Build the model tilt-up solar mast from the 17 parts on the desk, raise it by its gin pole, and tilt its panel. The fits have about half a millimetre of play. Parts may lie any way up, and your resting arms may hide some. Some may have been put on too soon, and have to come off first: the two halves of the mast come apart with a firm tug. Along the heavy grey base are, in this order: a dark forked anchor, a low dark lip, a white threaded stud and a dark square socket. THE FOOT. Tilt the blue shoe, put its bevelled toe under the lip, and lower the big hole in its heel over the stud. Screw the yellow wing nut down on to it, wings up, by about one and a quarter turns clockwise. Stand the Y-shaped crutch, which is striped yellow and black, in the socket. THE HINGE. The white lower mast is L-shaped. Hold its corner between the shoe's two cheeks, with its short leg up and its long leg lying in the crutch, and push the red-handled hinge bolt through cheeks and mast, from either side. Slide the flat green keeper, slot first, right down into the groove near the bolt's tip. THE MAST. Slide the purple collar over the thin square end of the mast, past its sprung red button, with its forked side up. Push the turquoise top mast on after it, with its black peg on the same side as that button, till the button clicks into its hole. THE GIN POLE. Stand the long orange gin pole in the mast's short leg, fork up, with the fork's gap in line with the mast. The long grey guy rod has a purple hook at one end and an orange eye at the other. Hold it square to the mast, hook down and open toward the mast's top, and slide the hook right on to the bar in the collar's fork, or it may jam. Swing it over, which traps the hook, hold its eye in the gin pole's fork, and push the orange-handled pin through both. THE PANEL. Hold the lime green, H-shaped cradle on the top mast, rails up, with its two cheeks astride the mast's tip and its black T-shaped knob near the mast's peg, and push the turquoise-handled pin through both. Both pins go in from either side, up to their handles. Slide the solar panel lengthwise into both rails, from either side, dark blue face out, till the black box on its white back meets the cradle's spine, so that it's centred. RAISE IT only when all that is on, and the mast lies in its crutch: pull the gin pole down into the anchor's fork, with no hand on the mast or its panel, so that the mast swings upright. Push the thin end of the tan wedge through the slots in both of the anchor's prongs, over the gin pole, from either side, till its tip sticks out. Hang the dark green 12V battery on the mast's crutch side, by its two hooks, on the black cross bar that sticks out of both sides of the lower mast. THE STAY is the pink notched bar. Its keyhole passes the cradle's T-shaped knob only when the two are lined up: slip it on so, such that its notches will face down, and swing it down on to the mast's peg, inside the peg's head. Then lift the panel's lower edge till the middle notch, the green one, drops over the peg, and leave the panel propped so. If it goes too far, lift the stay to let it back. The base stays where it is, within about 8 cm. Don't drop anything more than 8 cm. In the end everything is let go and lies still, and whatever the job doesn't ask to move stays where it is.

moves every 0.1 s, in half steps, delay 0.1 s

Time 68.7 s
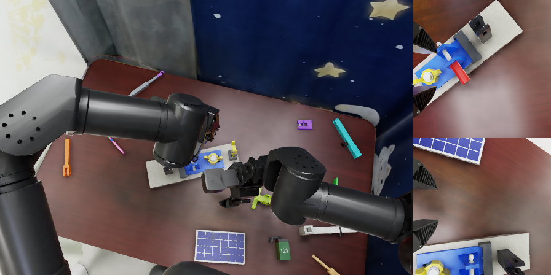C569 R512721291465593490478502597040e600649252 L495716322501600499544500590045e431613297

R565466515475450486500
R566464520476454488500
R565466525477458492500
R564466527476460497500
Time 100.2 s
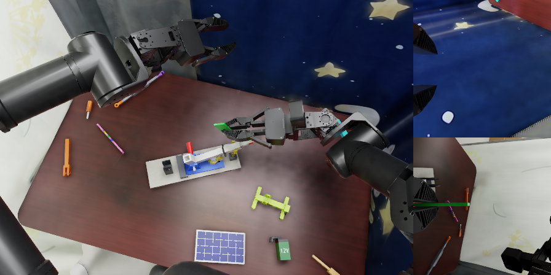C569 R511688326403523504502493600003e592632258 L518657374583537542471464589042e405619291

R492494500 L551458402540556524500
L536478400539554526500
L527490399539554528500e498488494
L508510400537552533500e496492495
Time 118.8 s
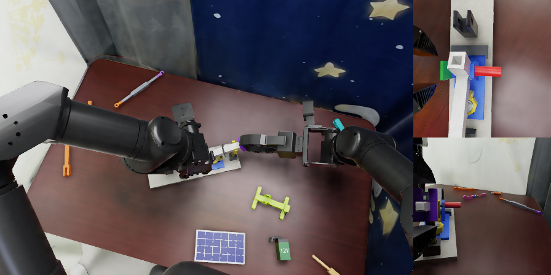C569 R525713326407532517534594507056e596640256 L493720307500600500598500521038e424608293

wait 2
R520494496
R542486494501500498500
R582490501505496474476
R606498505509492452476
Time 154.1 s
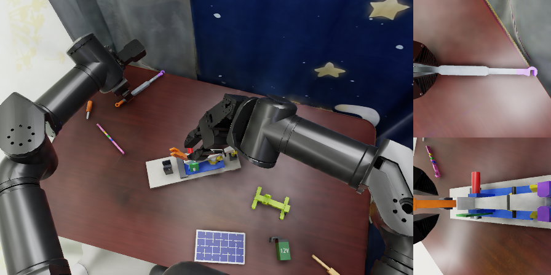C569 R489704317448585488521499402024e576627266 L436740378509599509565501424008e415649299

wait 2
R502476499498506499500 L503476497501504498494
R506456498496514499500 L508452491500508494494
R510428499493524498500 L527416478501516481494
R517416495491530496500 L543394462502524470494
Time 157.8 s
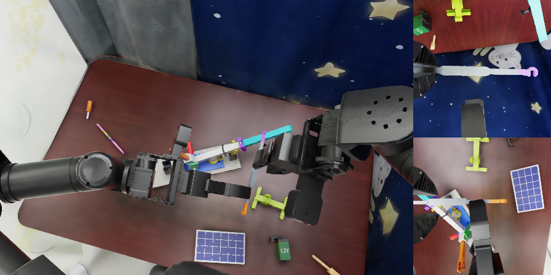C569 R532673297470595511408468524024e581580229 L526685285595530489527406477008e383660276

R484554503
R485540500
R489526499e511516516
R494512502500498500475e513512509
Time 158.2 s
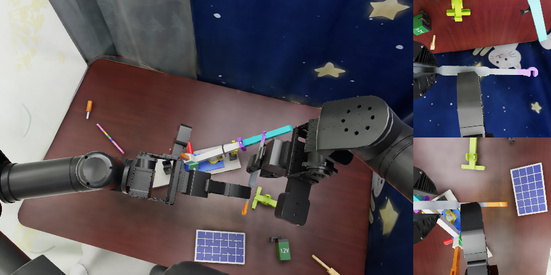C569 R529682298470595510408469524024e581583233 L526685285595530489527406477008e384660276

R496504499499498502475
R498500501501500502484
R500500500500500500489
R500498500500500500489
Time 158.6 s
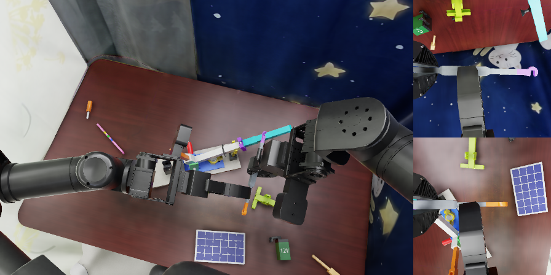C569 R529683298470595510408468523012e582584234 L526685285595530489527406477008e384660276

R500498500500500500489
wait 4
L500500500500500500514
L500500500500500500514
L500500500500500500511
L500500500500500500505
hold
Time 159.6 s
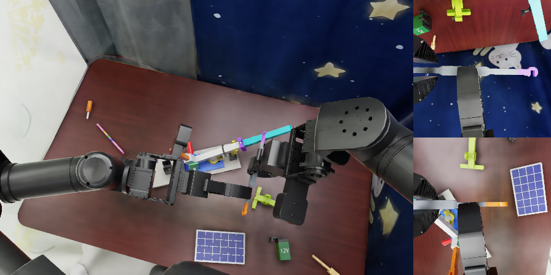C569 R529683298470595510408468523012e582584234 L526685285595530489527406477019e383660276

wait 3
L488498503
L478494504
L476492505
L480492504
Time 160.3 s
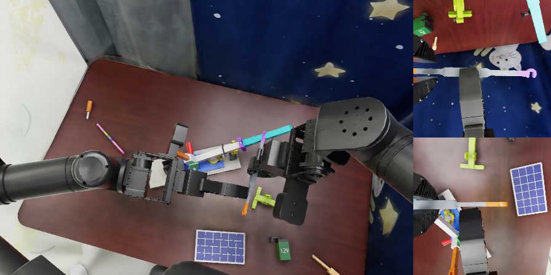C569 R529683298470595510408468523012e582584234 L523684285595530489527406477019e382658274

L488494503
L495496504
hold
hold
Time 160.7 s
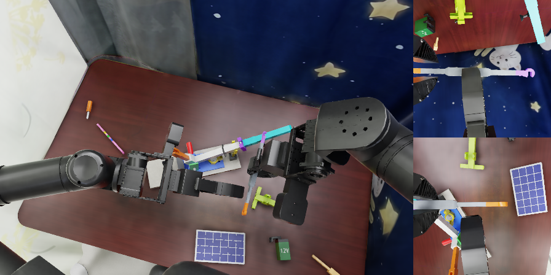C569 R529683298470595510408468523012e582584234 L521684285595530488527406477019e380657273

hold
R495500504493508506490 L487494520503506495511
R492500507487514512490 L474490539505512490511
R485502515476524519490 L451486577511516488508
R476498524465534525490 L433482592515522487500
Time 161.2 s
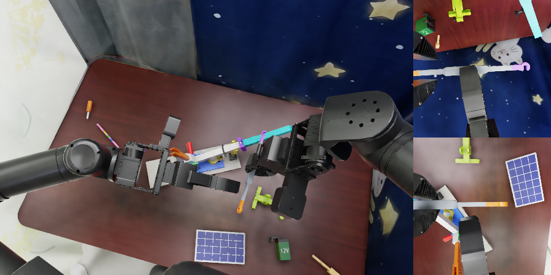C569 R526682299464593506413464533012e582586236 L517682289595525481519406473028e381656274

R468496532458536529490 L423482601520524490500
R463494538454536530490e510562557 L421482596523526493500
R462498540453534530490e515574558 L430482581522524498500
R456496542452532535490 L438482568521520500500
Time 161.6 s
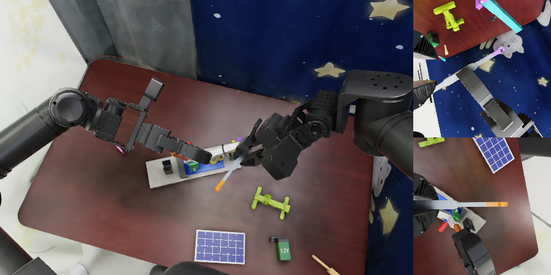C569 R519679306444582490434463566012e583596247 L501679306591523465506410457029e385654279

R460504543452528535490 L443486554519520501500
R464512540452526535490 L447488547520520503500
R473524537451524539490 L449490540520520505500
R481534535452522541490 L450490537519520507500
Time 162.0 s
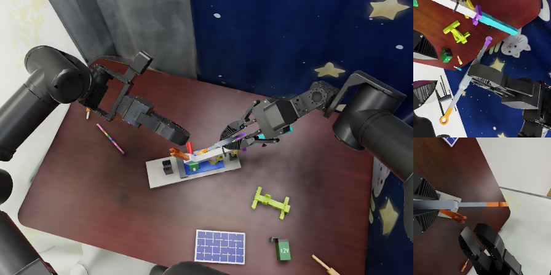C569 R510678315421557479460477588012e585613257 L488677317584530454499417444029e391651285

R494546529457520538490 L446498536520522511500
R503548524464518533490 L442500536522524510500
R507540517474514524490 L441500534522526512500
R507532508482508518490 L442504531521524515500
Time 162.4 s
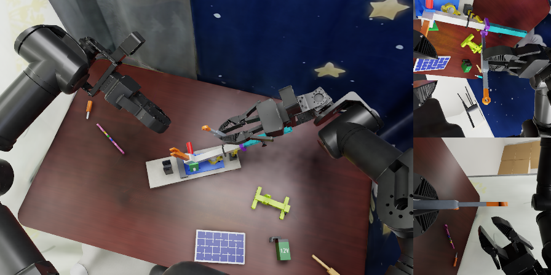C569 R509686321407528478476496597012e586633262 L476676324572543446494426433029e394645288

R504514505492504509490e508536498 L448504528518524513500
R502510499 L448506528518522513500
L453508526517520514500
L455506523515518515500
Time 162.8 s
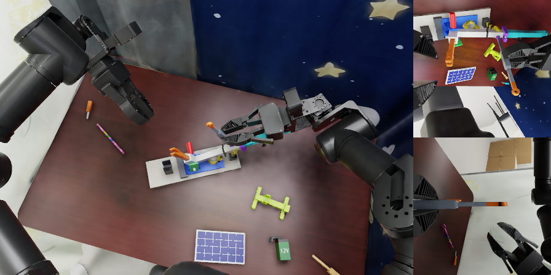C569 R510689322405522480479500598012e587640262 L465678329558557441487435425029e397638290

L450508523515520516500
L448510523515522516500
L443510525516522518500
L439512526516522520500
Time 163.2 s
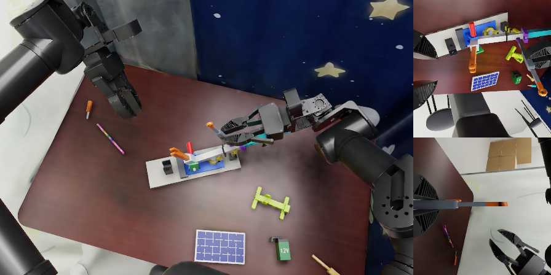C569 R510689322405522480479500598012e588640262 L456680333542568439480442421029e402624291

L428518531520530525500
L420524533523538529500
L409532539522546533500
L403540545523554535500
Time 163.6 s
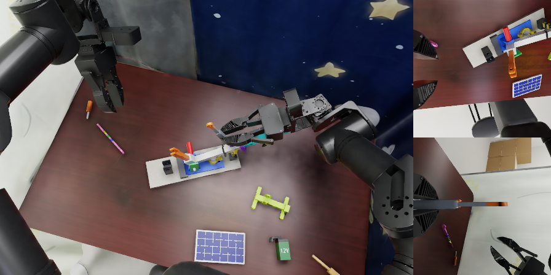C569 R510689322405522480479500598012e588640262 L441684340513582444468450420029e411616293

L403550547520558534500
L409558545519560530500
L416568547517564524500
L422572548514566519500
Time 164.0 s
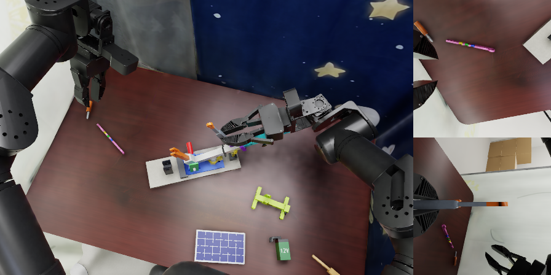C569 R510689322405522480479500598012e588640262 L421694350471588462446452431029e416619296

L432578545514564506500
L444580543513564496500
L458570535513556486500
Re505510496 L472562527512548478500
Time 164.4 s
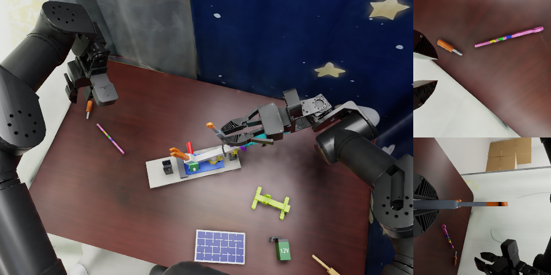C569 R510689322405522480479500598012e588641261 L408710361457590492419458459029e414624296

Re505510496 L481552522514542471500
R499496502 L491546519516540468500
L499540517519536465500
L504538513518534461500
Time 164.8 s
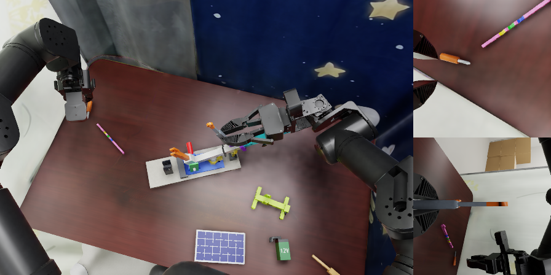C569 R510689322404521480479500598012e588641261 L404722366478596515403480484029e405626293

L505526509514524469500
L506516505510514478500
L506504505507506490500
L502500499
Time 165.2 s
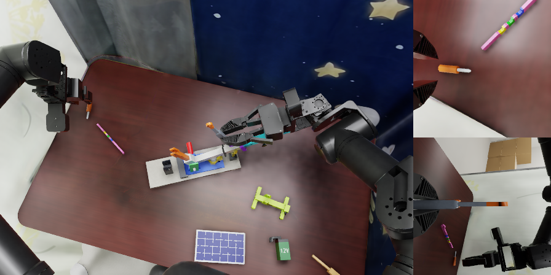C569 R510689322405522480479500598012e588641261 L404727368500597526400500498029e395628287

L504498501
hold
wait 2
L500518506500502500500
L499538511500504500500
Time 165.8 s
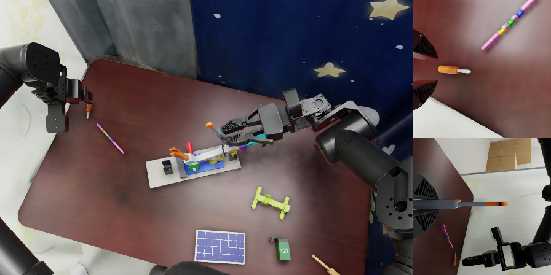C569 R510689322405522480479500598012e588641261 L404727368501596527400501499029e395628287

L497556511
L497560511
L498546507
L497530503
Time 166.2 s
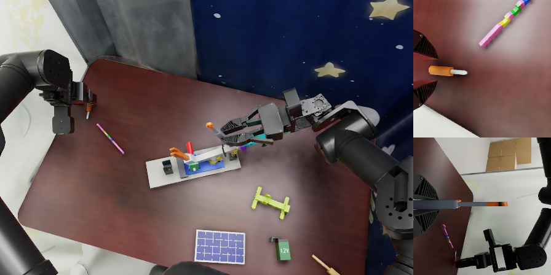C569 R510689322405522480479500598012e588641261 L405736371501596527400501500029e399632291

L499514502500502500471
L498506501500502500471
L500502500500500500479
L499502498500500500489
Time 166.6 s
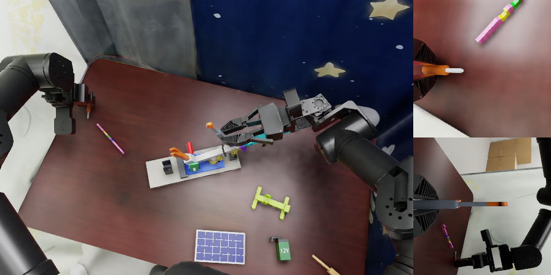C569 R510689322405522480479500598012e588641261 L404739372501596527400501501012e400634292

L499502498500500500489
L499502498500500500489
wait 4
L507482496499500498490
L514460492499498496490
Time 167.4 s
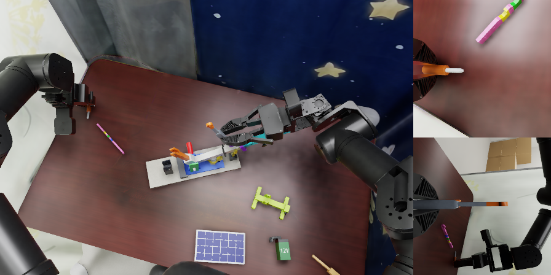C569 R510689322405522480479500598012e588641261 L405739371502596527400501501012e399633291

L548434480501494489490
L580422468504492484490
L606420463505492482490
L616422460505494482490
